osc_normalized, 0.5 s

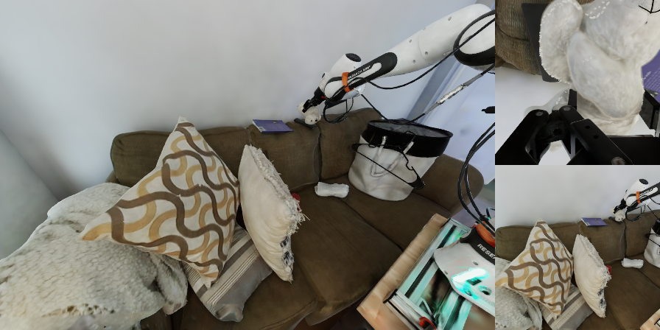R 828 -186 666, 57 -12 -81, -3 98 -17, 60. Camera 144 672 944, 69 -45 -56, -52 -85 6

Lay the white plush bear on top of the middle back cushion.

[0.000, 0.003, 0.001, -0.003, -0.007, 0.009, 0.50]
